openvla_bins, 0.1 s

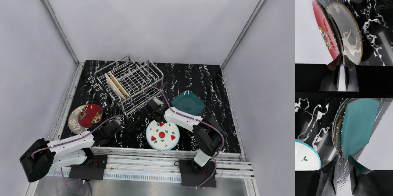R 164 93 983, 41 -15 90, 52 -77 -37, 17. L -316 161 966, -37 -33 87, 37 80 46, 6. Camera 994, 1 -51 -86

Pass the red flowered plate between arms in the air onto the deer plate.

128 127 129 127 129 130 48 127 127 130 127 127 126 0
